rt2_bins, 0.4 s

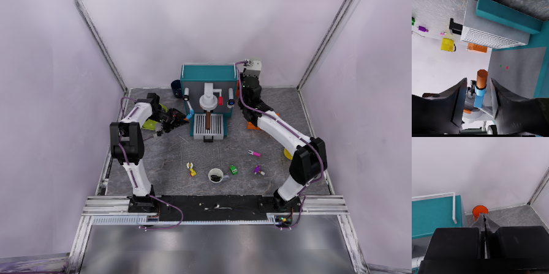R 489 -151 348, 98 -19 2, -19 -98 2, 0. L 393 146 138, 5 -74 -67, 95 24 -18, 38. Camera -171 29 951, 50 1 -87, 0 -100 -1

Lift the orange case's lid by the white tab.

0 128 128 128 128 128 128 255 128 129 128 128 128 128 137
